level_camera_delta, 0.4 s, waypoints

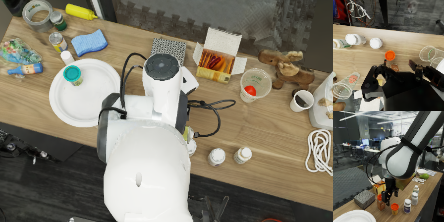R -8 959 277, 1 100 -3, -98 1 18, 74. Camera 1082, 0 96 30, 100 0 0

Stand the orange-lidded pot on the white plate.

R522517497503490500501
